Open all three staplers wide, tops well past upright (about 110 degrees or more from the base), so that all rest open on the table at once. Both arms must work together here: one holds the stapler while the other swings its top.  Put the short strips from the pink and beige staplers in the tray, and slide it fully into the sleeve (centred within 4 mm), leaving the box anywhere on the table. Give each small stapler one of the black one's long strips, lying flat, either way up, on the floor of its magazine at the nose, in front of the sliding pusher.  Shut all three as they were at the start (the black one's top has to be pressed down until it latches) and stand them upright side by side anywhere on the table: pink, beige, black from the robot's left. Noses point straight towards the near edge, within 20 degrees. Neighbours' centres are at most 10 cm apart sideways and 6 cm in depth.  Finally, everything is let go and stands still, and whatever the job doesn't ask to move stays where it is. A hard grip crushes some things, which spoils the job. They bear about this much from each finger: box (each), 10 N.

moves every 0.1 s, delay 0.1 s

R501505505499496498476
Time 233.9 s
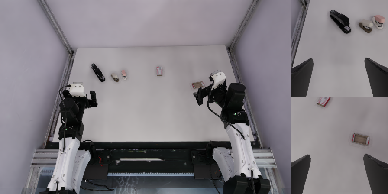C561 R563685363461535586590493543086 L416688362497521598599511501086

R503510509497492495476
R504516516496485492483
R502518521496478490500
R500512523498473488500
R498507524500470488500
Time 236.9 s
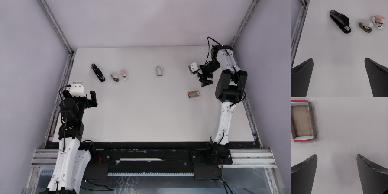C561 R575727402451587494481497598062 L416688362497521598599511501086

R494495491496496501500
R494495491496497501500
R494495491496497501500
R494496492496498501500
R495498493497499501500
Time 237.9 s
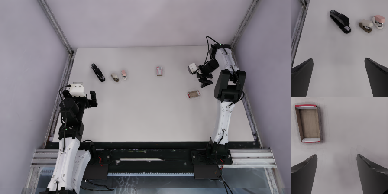C561 R573725399452587489478500598062 L416688362497521598599511501086

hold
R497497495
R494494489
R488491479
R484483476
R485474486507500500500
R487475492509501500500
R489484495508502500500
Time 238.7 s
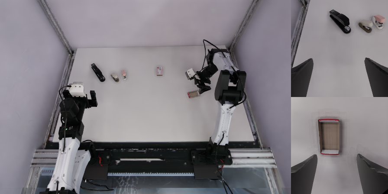C561 R569726389452586483476506597062 L416688362497521598599511501086

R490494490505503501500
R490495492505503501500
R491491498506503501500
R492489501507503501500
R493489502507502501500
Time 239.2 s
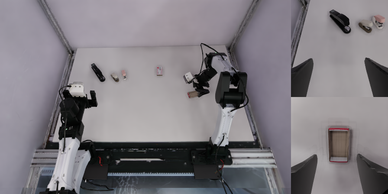C561 R566727384452586483476505597062 L416688362497521598599511501086

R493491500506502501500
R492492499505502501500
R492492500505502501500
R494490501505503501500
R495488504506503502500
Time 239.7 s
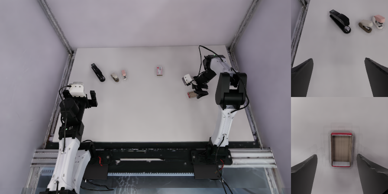C561 R565729382453586483476505597062 L416688362497521598599511501086

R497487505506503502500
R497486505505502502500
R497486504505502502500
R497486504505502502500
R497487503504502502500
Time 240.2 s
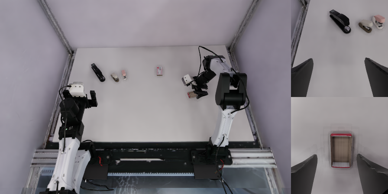C561 R565729382452587485476504597062 L416688362497521598599511501086

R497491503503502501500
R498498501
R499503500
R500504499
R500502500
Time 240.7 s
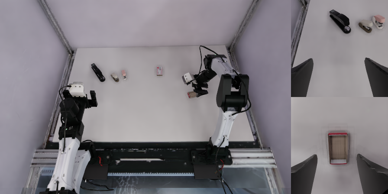C561 R564725383451587489478500598062 L416688362497521598599511501086

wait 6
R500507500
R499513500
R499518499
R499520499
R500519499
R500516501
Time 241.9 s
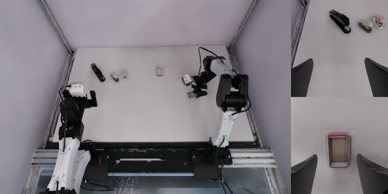C561 R564728383451587490478499598062 L416688362497521598599511501086

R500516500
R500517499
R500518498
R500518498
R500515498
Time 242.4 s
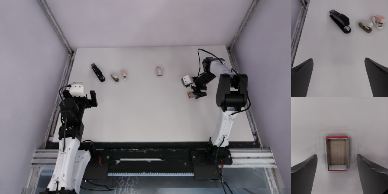C561 R564731384451587491478498598062 L416688362497521598599511501086

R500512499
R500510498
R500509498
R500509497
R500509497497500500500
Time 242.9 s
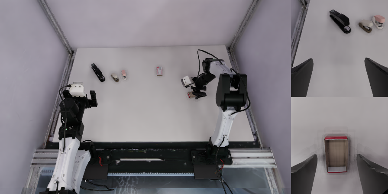C561 R564732384451587491478498598062 L416688362497521598599511501086

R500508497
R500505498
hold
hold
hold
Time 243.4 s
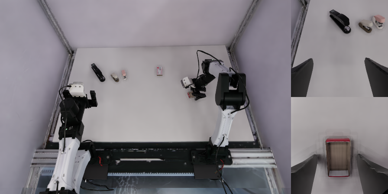C561 R564735383451587489478500598062 L416688362497521598599511501086

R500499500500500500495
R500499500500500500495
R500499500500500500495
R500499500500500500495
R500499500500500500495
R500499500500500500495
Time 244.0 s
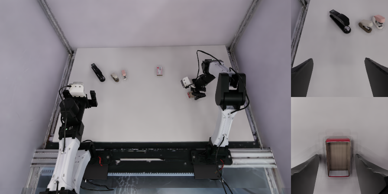C561 R564735383451587489478500598054 L416688362497521598599511501086

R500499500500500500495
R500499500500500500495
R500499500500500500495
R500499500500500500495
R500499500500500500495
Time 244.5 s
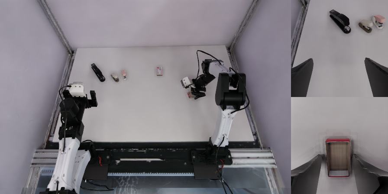C561 R564735383451587489478500598047 L416688362497521598599511501086

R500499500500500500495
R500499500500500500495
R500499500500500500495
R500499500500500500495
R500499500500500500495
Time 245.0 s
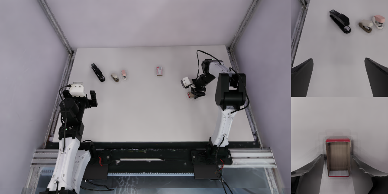C561 R564735383451587489478500598038 L416688362497521598599511501086

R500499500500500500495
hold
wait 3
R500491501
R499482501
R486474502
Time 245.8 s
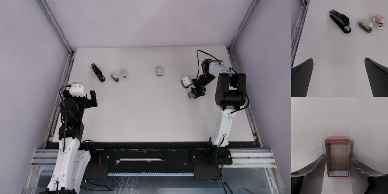C561 R564734382451586487478502598034 L416688362497521598599511501086

R473468505
R460472505502501500500
R454476506502502501500
R453481507503504501500
R468485509503505501500
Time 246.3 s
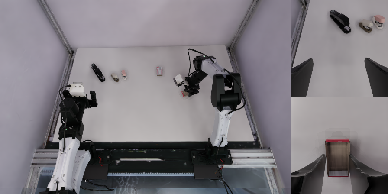C561 R550728382452587484476504597034 L416688362497521598599511501086

R468487513505505502500
R466488516506505502500
R458489519506505502500
R464490517506503502500
R462493516505503502500
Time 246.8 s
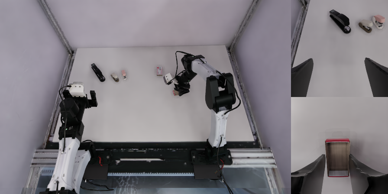C561 R538726383452587486478504598034 L416688362497521598599511501086

R463499515503504502500
R457502515502505502500
R465503514502504502500
R463503513502503501500
R463501515503504501500
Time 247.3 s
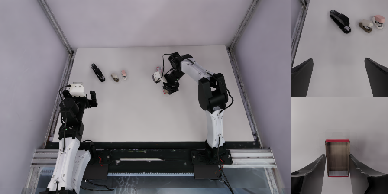C561 R523725385452587487479503598034 L416688362497521598599511501086

R456501517503504501500
R464502514503503501500
R464503513503503501500
R465504515503504500500
R459503518503505500500
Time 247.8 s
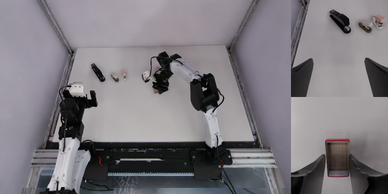C561 R508724387451586488481503598034 L416688362497521598599511501086

R467503515504504500500
R469507511503503499500
R474510510502504498500
R474511516503504498500
R479512514503504498500
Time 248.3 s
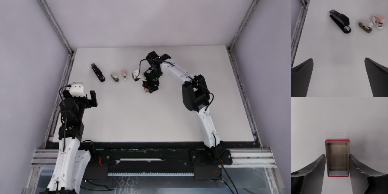C561 R495725389449585489482503598034 L416688362497521598599511501086

R486514510503503498500
R492515510503503498500
R495514513504503499500
R495515515505502499500
R494512516506502500500
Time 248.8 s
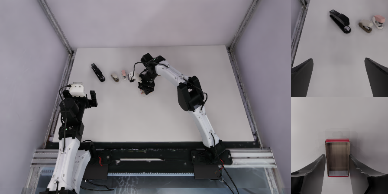C561 R490729388450586487484506599034 L416688362497521598599511501086

R495511515506501500500
R495511515507501500500
R496513515506501500500
R497515514506501500500
R498515512505501499500
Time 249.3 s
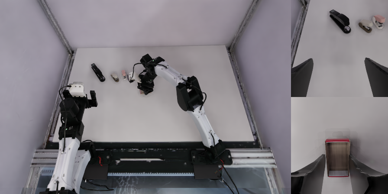C561 R489731389450586488485504599034 L416688362497521598599511501086

R499513511505501499500
R500512510505501499500
R500511510504501499500
R500510510504501499500
R500508510505501499500
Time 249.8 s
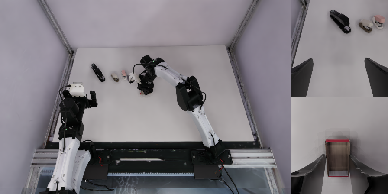C561 R489733389449586489485504599034 L416688362497521598599511501086

R500507510504501499500
R500506507503501499500
R500504504
R500502502
hold
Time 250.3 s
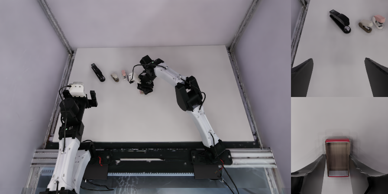C561 R488735392450587493486500599034 L416688362497521598599511501086

hold
hold
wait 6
R500499499499500500528 L501503507500498499472
R500499499499500500528 L502507513500496499472
R501491498499500500521 L503513525500492498479
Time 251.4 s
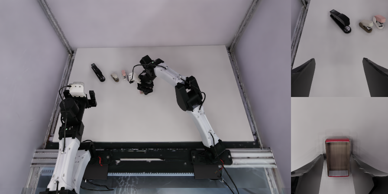C561 R488735392450587493486500599051 L416688363496522598599512502069

R501483498 L504518535500488496500
R500482499 L500512528501488497500
R500471502501500501495 L497508529504486496500
R501463502501501501495 L495502531507484496500
R502462501501501501495 L497500533507485495500
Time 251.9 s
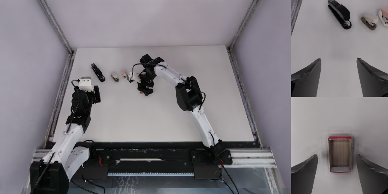C561 R489730392451587492486501599058 L418698374486530594599510511058

R511468497500508500495 L500506537505485495500
R520477493498514498495 L500497540508484495500
R523480492498516498495 L500487541511485495500
R523472499501519499500 L501491542510485494500
R521467504504521501500 L500494542509484494500
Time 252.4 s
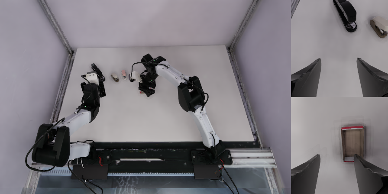C561 R493728386455589490497510599051 L420709385473535590596510525058

R520470507505519501500 L501495539508485495500
R523472506505521500500 L503500540506485495500
R523475506505522500500 L502502540506484495500
R522478504504520500500 L502501537506485495500
R524476504504522500500 L502505537505485495500
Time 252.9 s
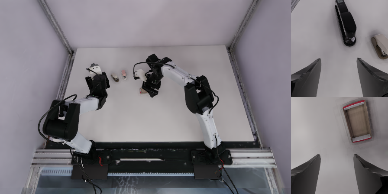C561 R502725382457590498519512597051 L421714400461536585592506540058

R526474505504524499500 L502508536503485495500
R522477506504520500500 L501503528503488496500
R524476504504521499500 L501505522501489497500
R526477503504523499500 L500507514500490497500
R532478498503527498500 L500504512500492498500
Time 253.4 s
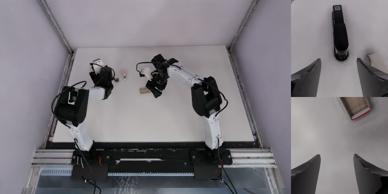C561 R509722379461592505542513590051 L422717410452535580586501551058

R534477498503529497500 L500503507500495499500
R535476500503530497500 L499501500499496500500
R534477500503530497500 L499498500
R535480498502530497500 L500498500
R536481496502530496500 L500497501
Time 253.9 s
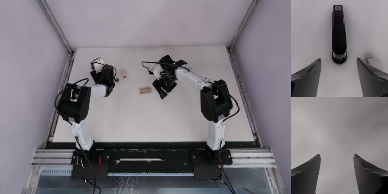C561 R520718375469594512566512574051 L422719412450537578584500554058

R537481495501530496500 L500497501
R538481494501530496500
R539482492500530495500
R540483490499530495500
R540484489499530494500
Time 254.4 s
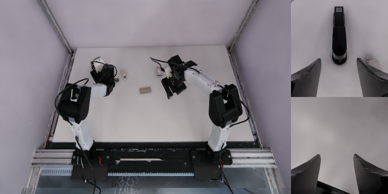C561 R532714371480596518589510544051 L422718412448536577583500556058

R540485487499530494500
R541485486499530494500
R539486487499529494500
R531487491500523495500
R528489492500520495500
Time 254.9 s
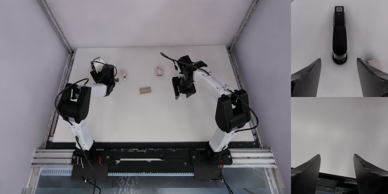C561 R543711367490598518598507516051 L422718412448536577583501556058

R525491491500517495500
R525491491500516495500
R524490492500514495500
R520490495501511496500
R518491495501510496500
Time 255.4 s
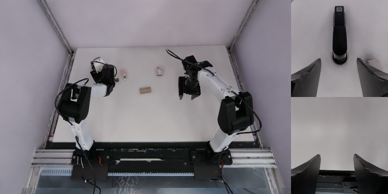C561 R549710364496599516600504497051 L422718412448536577583501556058

R518491495501509496500
R519491495502509496500
R520491495502510496500
R518491496502508496500
R514492497502506496500
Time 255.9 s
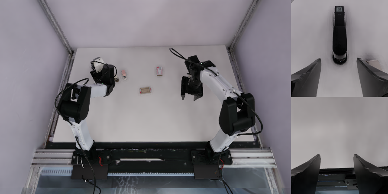C561 R552709363499599515599503488051 L422718412448536577583501556058

R512493498502504497500
R510494499502503497500
R510494499503502497500
R510494499503502497500
R509494499503502497500
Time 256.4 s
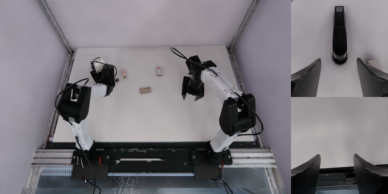C561 R553708363501599515599502486051 L422718412448536577583501556058

R507496500
R504499500
R501502499
R500502499
hold
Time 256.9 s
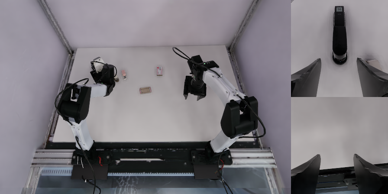C561 R555707363503598518599500485051 L422718412448536577583501556058

hold
hold
L497507504501500500500
L494514508502500501500
L492521511
L492524513503500502500
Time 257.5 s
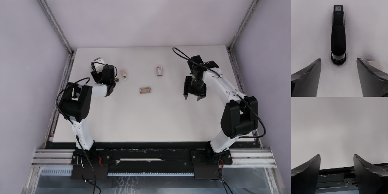C561 R555707362503598517599500485051 L422721413448536578583500555058

L491514510503500501500
L489509511504500501500
L489505510504500501500
L489506511504500501500
L490507508503500501500
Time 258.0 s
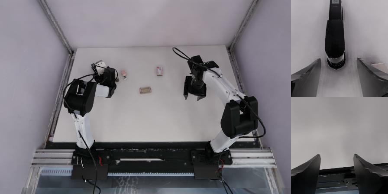C561 R555707362503598517599500485051 L422728416449534579584500555058

L490505507
L491502507503499501500
L491502507503499501500
L491504506
L490506505
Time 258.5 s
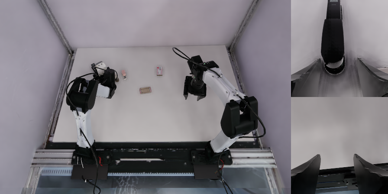C561 R555707362503598517599500485051 L421732418449532579584499555058

L490504504
L491500504
L492498502
L492498501
L492498501
